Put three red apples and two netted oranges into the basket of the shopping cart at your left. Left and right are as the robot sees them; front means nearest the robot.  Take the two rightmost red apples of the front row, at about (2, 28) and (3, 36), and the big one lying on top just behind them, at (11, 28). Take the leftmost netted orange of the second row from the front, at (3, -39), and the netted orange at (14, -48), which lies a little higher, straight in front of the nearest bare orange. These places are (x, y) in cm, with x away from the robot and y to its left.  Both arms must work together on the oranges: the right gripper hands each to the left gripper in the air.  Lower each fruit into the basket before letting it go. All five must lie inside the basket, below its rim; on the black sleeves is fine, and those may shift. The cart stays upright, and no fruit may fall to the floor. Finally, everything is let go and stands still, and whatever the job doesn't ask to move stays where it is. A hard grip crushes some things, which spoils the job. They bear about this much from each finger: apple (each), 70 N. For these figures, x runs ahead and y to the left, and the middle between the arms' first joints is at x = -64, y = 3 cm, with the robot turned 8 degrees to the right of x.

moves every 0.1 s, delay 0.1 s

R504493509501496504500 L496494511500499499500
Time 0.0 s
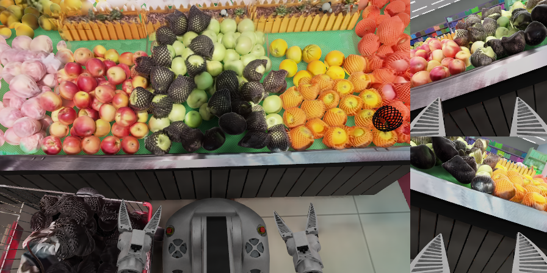C561 R574763325501541591594468513119e553725166 L440758326498534594594532490119e392698185

R507486518502493507500 L492488521500498498500
R512475531504490511500 L486478536501497497500
R513470539504488514500 L483472546501496496500
R515465548504489514500e552571586 L480466556501496496500
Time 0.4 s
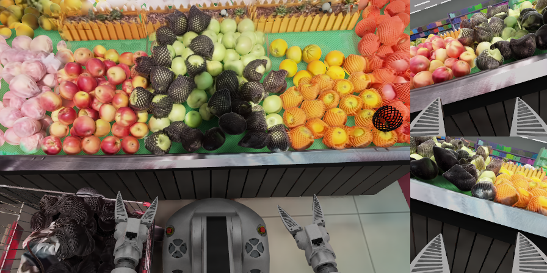C561 R578757334483538591595481526119e561741182 L435754337496537593596526494119e391705192

R515462553503489513500 L478464562501495496500
R516462556501492511500 L477465568500495496500
R517462557499495509500 L477465571499495496500
R515465555496497507500 L477469572498495495492
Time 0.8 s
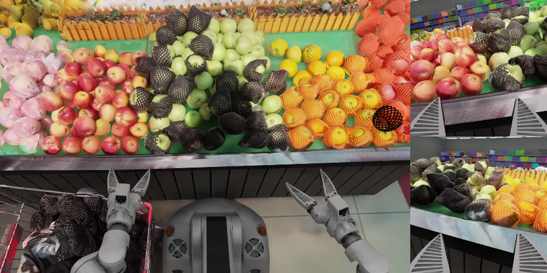C561 R584747351468535588593496535119e579758212 L429747357494541591598517499119e387714212

R516468553495500505500 L477472571498495495492
R511473546495501503500 L480475564498496495492
R509477539495502502500 L482477556498496495500
R508481534494504501500 L485481548498496495494
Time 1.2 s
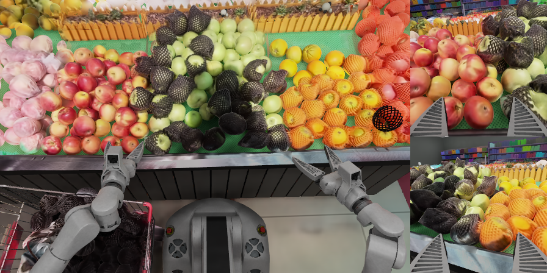C561 R589737371466540585594506535119e598754244 L423744383494551586600508503107e382703241

R508483532493504500500e559456522 L486480545499497495500e504488538
R512487533491506499500e563446522 L489480539499498496495e506503533
R516487537488508498500e557439533 L495485532499499495500
R518483543487509498500e549433544 L497487519500499497500
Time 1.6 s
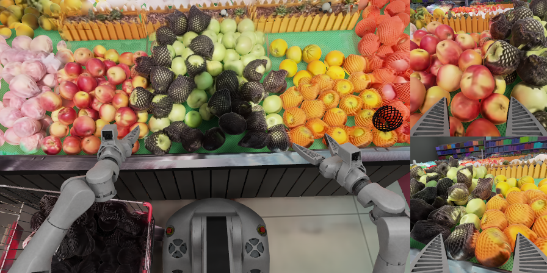C561 R589734381467546582594510531119e611742256 L419742397494555583600502506100e383699254

R523478546487511497500e538431553 L499492508
R528475549488512497500e524434557 L500498501
R529471549490513497500e512439555
R526468549494514498500
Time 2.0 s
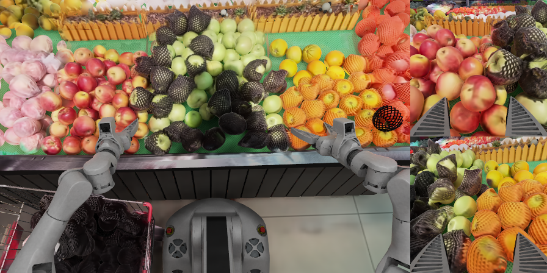C561 R593734397478563575598513518119e618723273 L419740399494554584600500506100e383699257

R518472548496515499500
R511481550496517500492
R506487551496518501492e476472542
R501492543498517501493e479478531
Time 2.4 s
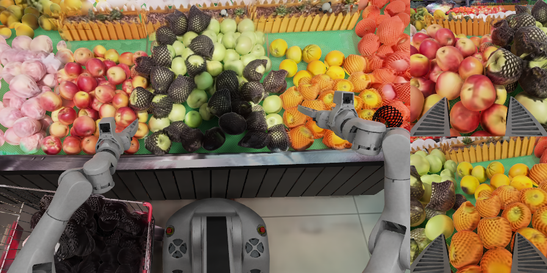C561 R598733415497571570599511494110e613711290 L419740399494554584600500506100e383699257

R505490537500517501500
R501498528500513501495
R501499522501511500500
R502498518501510500495e505478503
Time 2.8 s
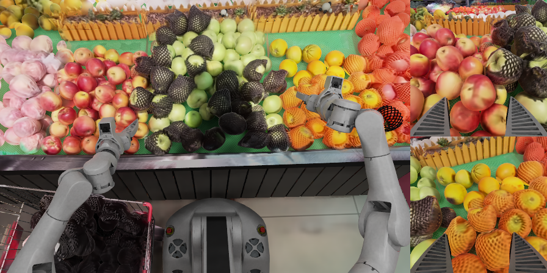C561 R598735427510572569596510475104e608704298 L419740399494554584600500506100e383699257

R506495517502510500500
R507491517503510501500
R502498514501509501500
R502498513501508500500
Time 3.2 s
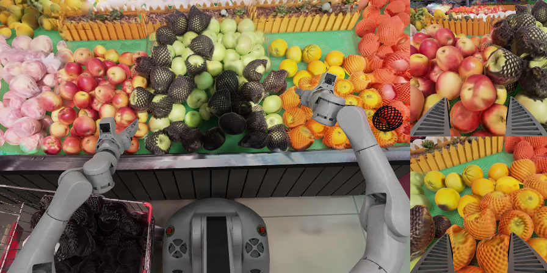C561 R600738432519572567592510463100e608698299 L419740399494554584600500506100e383699257

R501494513502507500500
R500498511502507500494
R500500510501507500494
R500498511501506501495
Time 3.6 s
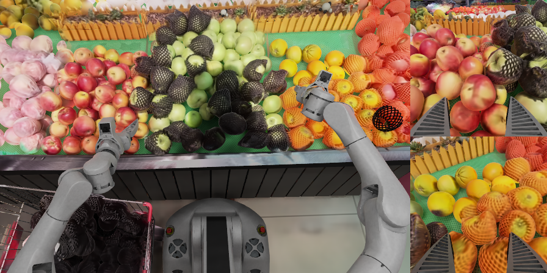C561 R601739436526571565589509455093e605694302 L419740399494554584600500506100e383699257

R500498511501506501500
R500501506500504500500
R499499503
R500497501
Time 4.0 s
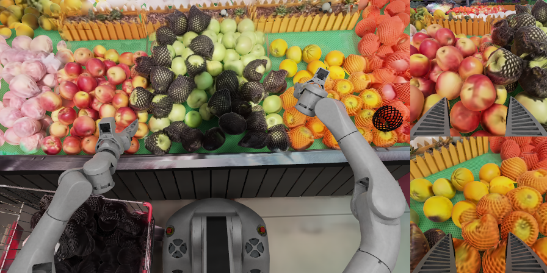C561 R601739439529571564586510450092e602692305 L419740399494554584600500506100e383699257

hold
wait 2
R503506504500501500500 L500502507
R506512508500502500500 L499504513
R506514511500503500500 L499505517
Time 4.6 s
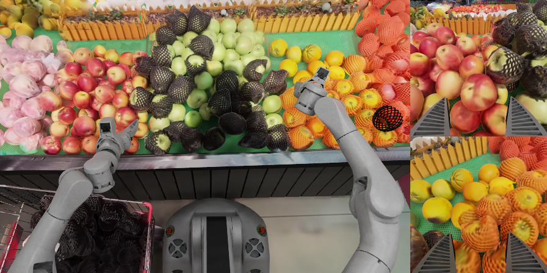C561 R602740440530571564585511449092e599692306 L418742401494555583600501507100e384700258

R506516511 L499505517
R503511508499501500500 L501504511
R502510505499501500500e491496505 L501503509
R501510505e492495504 L501504509
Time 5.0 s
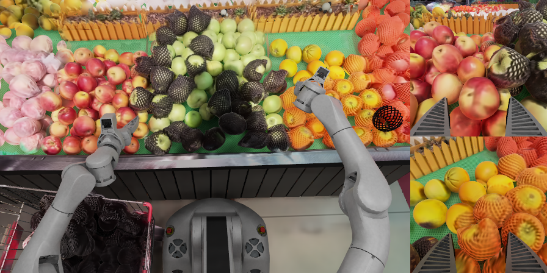C561 R604746443532572562584509446092e595693308 L418744406494555583600501507100e385702262

R501502507501501501500 L501504508
R501502506 L501503507
R501504505 L500503507
R501505504 L500502506
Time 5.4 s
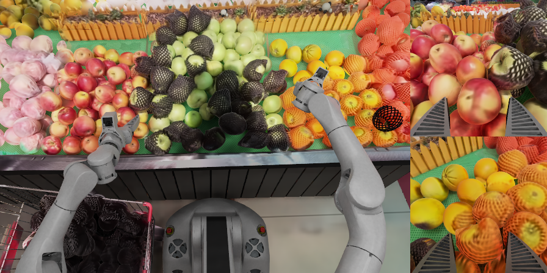C561 R605747445531572562583511445092e592692309 L418746409494555583600500507100e386703264

R501504502 L501501504
R501505501 L501502504
R501506501 L501503504
R502507502 L501503505
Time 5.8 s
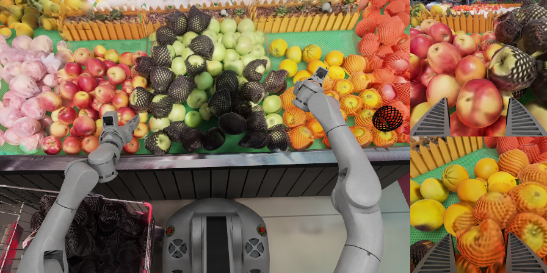C561 R605747446531572562583512445092e590692310 L417747410494555583600501507100e387704265

R502506501499500499492 L501501503501500500492
R501505499499500499492e500497500 L501499502501500500492
R500503499499499499484e503497499 L501499501501500500484
R500501499500499500484 L502498501501500500484
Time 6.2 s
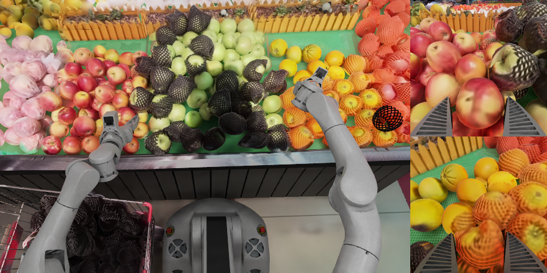C561 R605749447532572562583511445085e589692310 L417748410494555583600501507085e387704265

R500502498499500500484 L502498501501500500484
R500502499499500500484 L501498501500500500484
R499502499499500500492 L501498501500500500484
R499502499500500500492 L500498501500500500492
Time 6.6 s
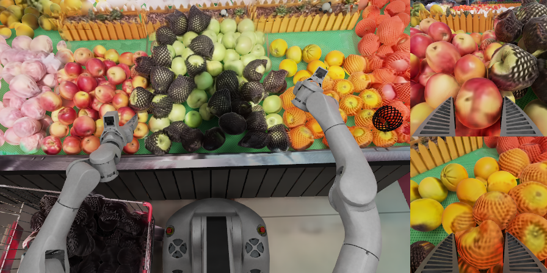C561 R605749447532572562583511445082e589691310 L418748411494554584600501507081e387704265

R500502499500500500492 L500500500500500500492
R500502499 L500500500500500500492
R500502499
R500502499
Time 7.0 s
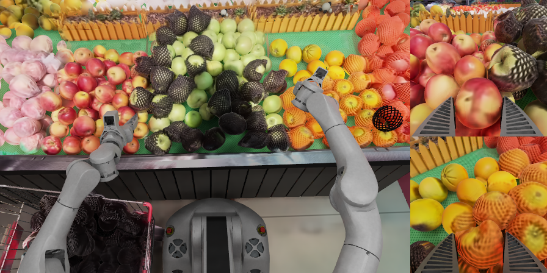C561 R605748447532572562583511445082e590691310 L418748411494554584600501507081e387704265

R500502499
R500502499
R500502499
R500502499
R500502499
R500497499 L500488498
R500492499 L501475495
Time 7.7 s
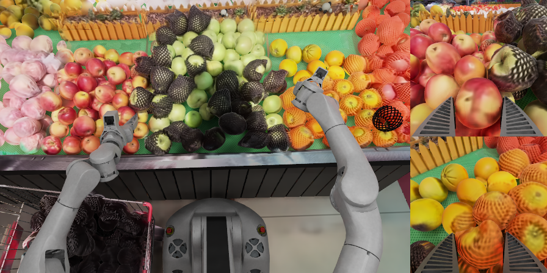C561 R605748447532572562583511445082e590691310 L418747410494555583600501507081e387704265

R499486499 L499469480501499499490
R499482500 L500471466502499498490
R500471500 L498491457502499499490
R499461501 L497508453501499499490
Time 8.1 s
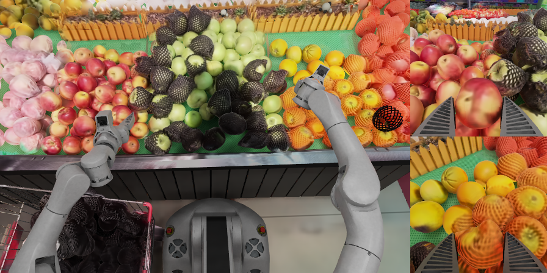C561 R606743445532572561583510445082e590688310 L417733400494551586600497509081e384700255

R496455497501499500490 L499520450500499499490
R493454491 L502526448498499498490e497523452
R488465480501497500490 L502529440498499497490e502538446
R486477471501496499490 L501526433499499496490
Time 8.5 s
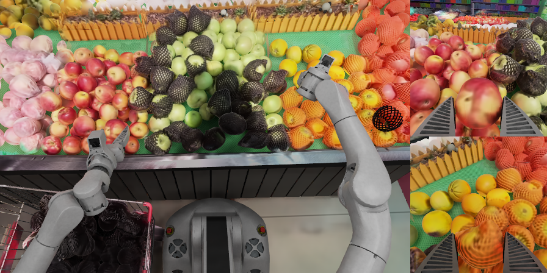C561 R603730442532572561584509446082e594681309 L416733384493548588599495511081e382703238

R487486466501496499490 L499535428497499496490
R489479467502497499490 L497538428495499496490
R484473466503496499490 L494545434492499497490e518512432
R481476462503495499490 L491551439490499498490e518499438
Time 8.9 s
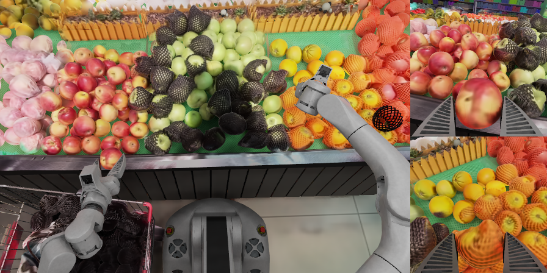C561 R597728425530573562587505451082e611669297 L414743355494551586599490513080e388717211

R475474454503494499490 L488560447487500500490
R472475447502494498490e518452461 L487563453485501500490
R466473446503492498490e514456461 L485562457485501501490
R460471450504490500490 L483562459485500501490
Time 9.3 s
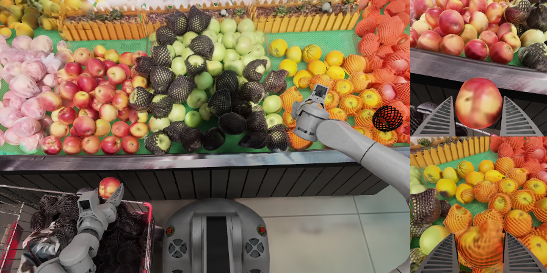C561 R588725403527572563591502459082e620655283 L409765337494565576599493514080e392716196

R455480451503488502490 L484562460485500500490e499483487
R454489451502488502490e512487470 L484562460485501501490e495479492
R450495455502486503490e510491475 L484562460484501501490
R444496460503484504490 L484560461485501501490
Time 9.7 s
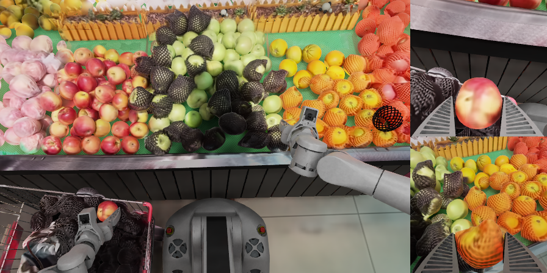C561 R572722384516572567596504473082e624649273 L403786323494577563599496514080e393712192

R441500465503483506490 L485559465487501501490
R439504469502483507490 L488558469488501500490e492490509
R438509472501482507490e502501495 L492555479492500500490e492495511
R437511474501482507490e500499500 L493552489496500501490
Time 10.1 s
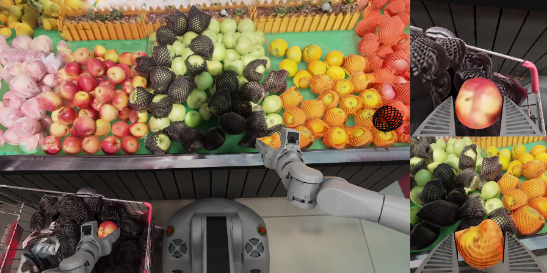C561 R545726367491572569599513499082e628651268 L397813309494588548599500513080e391710194

R438511476501483506490 L497545497
R437514477501484506490 L497539502
R435518479501484506490 L498529505
R435521480500485505490 L498522505
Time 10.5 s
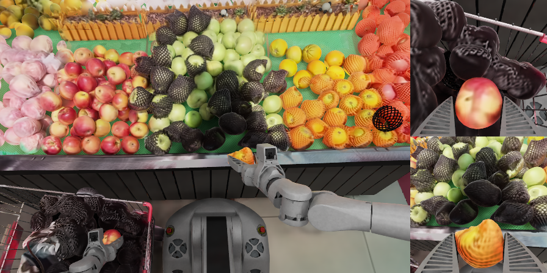C561 R521731358470570565595522521082e625651273 L397830307494589546599500513080e390713197

R435525481499486504490 L498517505
R434527483499486504490e473512545 L499516504
R434529485498487504490e469520548 L499508504
R435531487497489504490 L499502503
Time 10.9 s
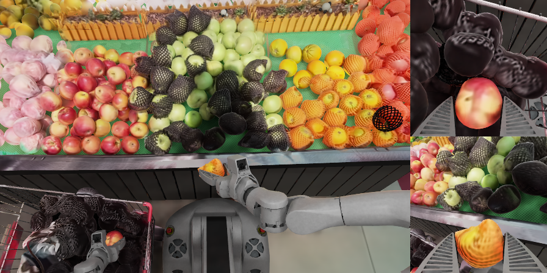C561 R496740351455568557589527538082e615653288 L397837307494589546599500513080e390715199

R441529488498490503490 L499499503
R446525489499491503490 L499499502
R458517492499493503490e476523525 L500499502
R467511494500495502490e483522517 L500499502
